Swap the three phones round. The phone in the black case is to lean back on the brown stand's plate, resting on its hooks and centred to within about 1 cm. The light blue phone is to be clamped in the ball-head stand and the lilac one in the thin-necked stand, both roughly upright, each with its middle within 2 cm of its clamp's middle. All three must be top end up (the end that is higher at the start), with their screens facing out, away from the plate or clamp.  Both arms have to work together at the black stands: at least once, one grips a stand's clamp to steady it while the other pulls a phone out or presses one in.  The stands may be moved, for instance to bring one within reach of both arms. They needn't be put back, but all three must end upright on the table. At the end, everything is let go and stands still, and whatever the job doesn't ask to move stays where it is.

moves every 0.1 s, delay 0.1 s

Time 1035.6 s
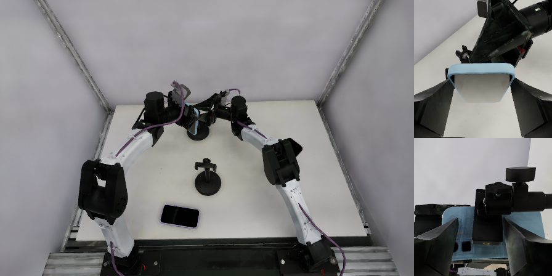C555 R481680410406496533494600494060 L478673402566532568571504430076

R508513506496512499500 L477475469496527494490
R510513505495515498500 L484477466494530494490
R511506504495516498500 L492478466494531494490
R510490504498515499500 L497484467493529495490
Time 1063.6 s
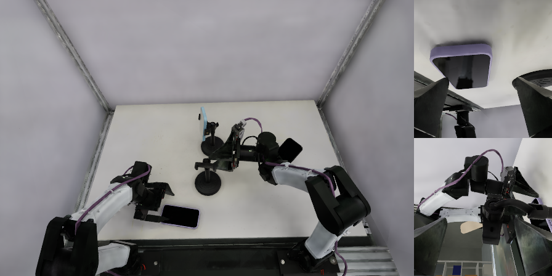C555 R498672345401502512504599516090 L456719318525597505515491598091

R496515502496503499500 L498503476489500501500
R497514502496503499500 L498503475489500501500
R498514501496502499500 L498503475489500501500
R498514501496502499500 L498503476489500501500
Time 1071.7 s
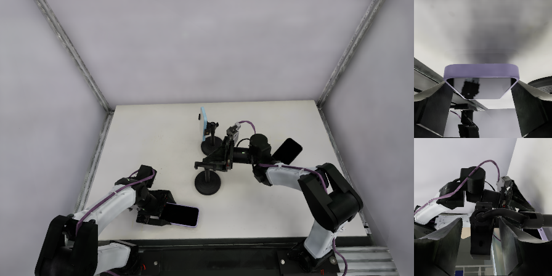C555 R493676346401505515507599513049 L459717313524597500517496599076

R501498502 L510465497514512506490
R501498501 L510470499517512508490
R501498501 L509473504520512508490
R501498501 L509473509522512508490
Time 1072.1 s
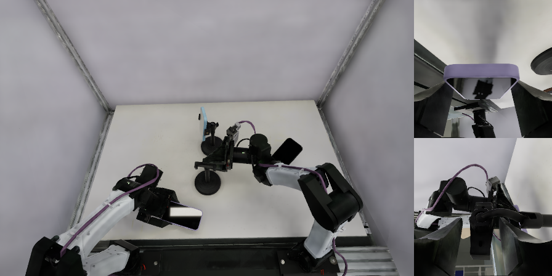C555 R493676346401505515507599513049 L463711309518598509533485593076

R501498501 L510471512524511508490
R501498501 L510470515525511507490
R501498501 L511469516526511507490
R501498501 L512468518527511506490
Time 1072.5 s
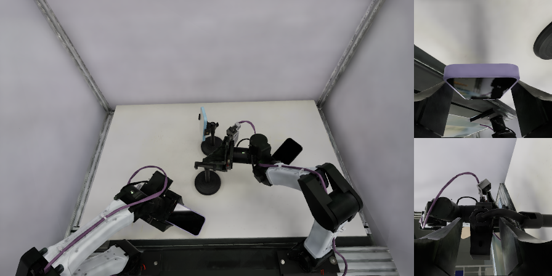C555 R493676346401505515507599513049 L466707308512597522547474584076

R501498501 L513467520528511506490
R501498501 L515465521529512505490
R501498501501499501460 L516463523530512505490
R501498500501499501460 L517461524531513504490
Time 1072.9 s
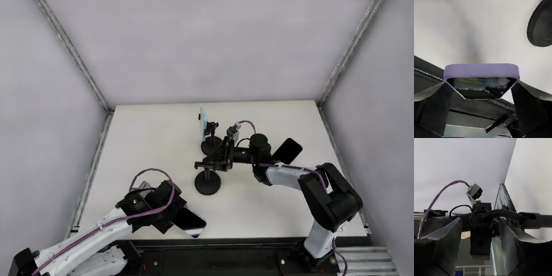C555 R493676346401505515507599513044 L468704308508592538562465571076

R500499500500500501461 L518459524531513504490
R500496499501500501470 L518458524532512503490
R500496499501500501470 L519457524532512503490
R500497499501500501470 L519455524532512503490
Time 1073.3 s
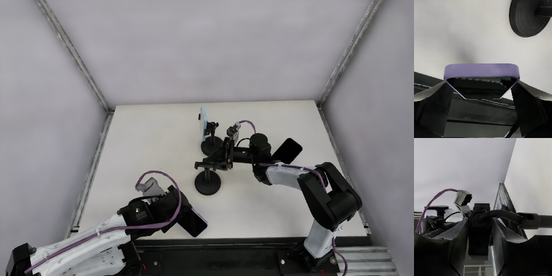C555 R494677347401505515507599512030 L472700309509583555576459551076

R500496499 L519455523532512503490
R500497499 L518455522532512503490
R500496499 L518455521532512502490
R500497499 L517456520532512502490
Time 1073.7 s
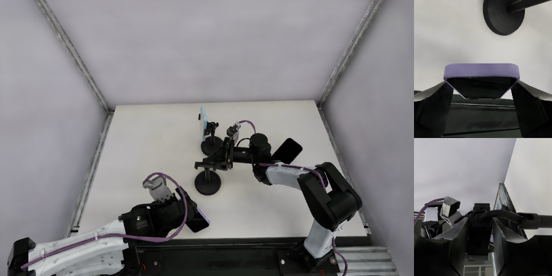C555 R494677347401505515507599512030 L477694311515571569586456527076

R500496499 L516459519531512503490
R500497499 L514462518531511504490
R500497499 L515461517531511504490
R500496499 L515459516531511503490
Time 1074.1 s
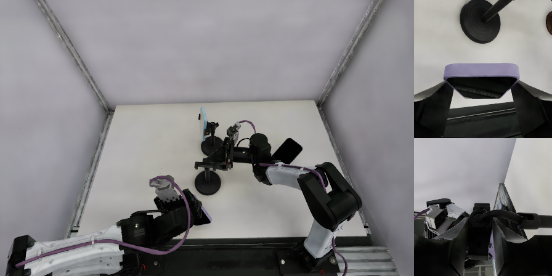C555 R494677347401505515507599512030 L481689313523555580591459502076

R500496499 L516456515531511502490
R500496499 L516454515530511501490
R500497499 L517453514530511501490
R500497499 L517453512530511501490
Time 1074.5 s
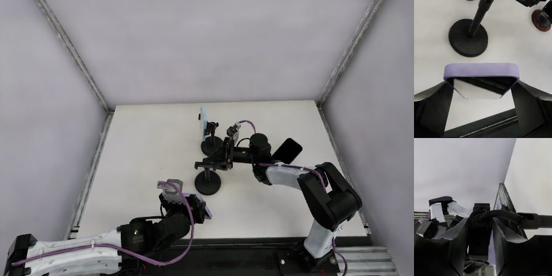C555 R494677347401505515507599512030 L485685315534539586593469478076

R500497499 L517452511530512500490
R500497499 L517451509529512500490
R500497499 L517449509528513499490
R500497499 L519449507527514498490
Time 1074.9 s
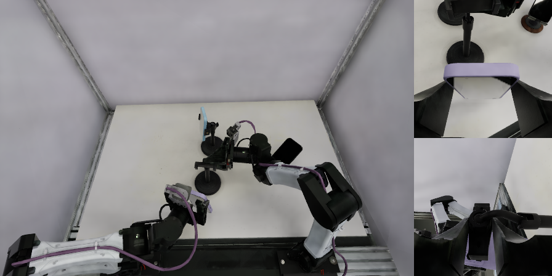C555 R494677347401505515507599512030 L489680316545522587589488457076

R500497499 L516454506522511496490
R500497499 L513460508517507494490
R500497499 L512464511512504493490
R500497499 L511469512509503493490
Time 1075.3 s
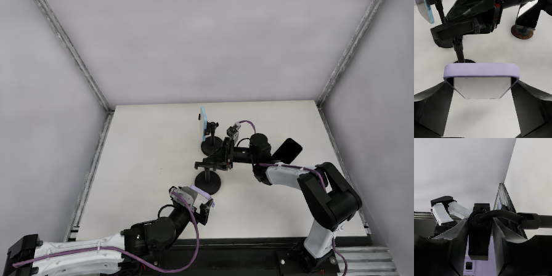C555 R494677347401505515507599512031 L493675318553512584585498447076

R500497499 L511472512507502493490
R500497499 L511470510507502492490
R500497499 L512468510507502491490
R500497499 L511466510507502490490
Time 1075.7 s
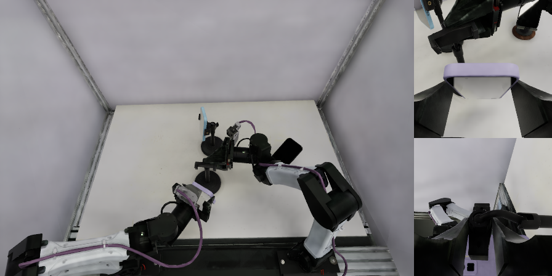C555 R494677347401505515507599512031 L494676320554513583584502445076

R500497499 L509465509507501489490
R500498499 L507463507506501488490
L506463505506500488490
L505464505506500489490
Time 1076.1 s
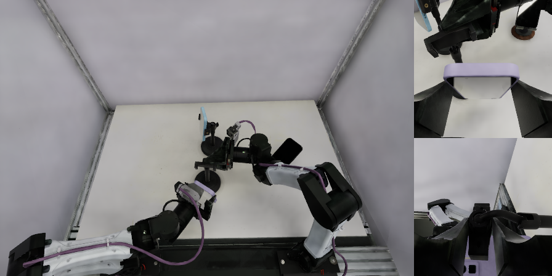C555 R494676347401505515507599513031 L495677321555512582583503444076

L505464505506499489490
L505465505506499489490
L505465505505499489490
L505465505505499489490
